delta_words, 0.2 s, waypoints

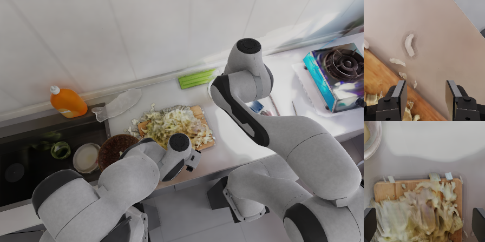R 184 856 449, -2 100 0, 27 1 -96, 85. L -12 1085 239, -1 100 2, -44 2 -90, 36. Camera 1372, 0 93 38, 100 0 0

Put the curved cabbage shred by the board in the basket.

L right 27 down 25 away 2 tipnear 2 close 1
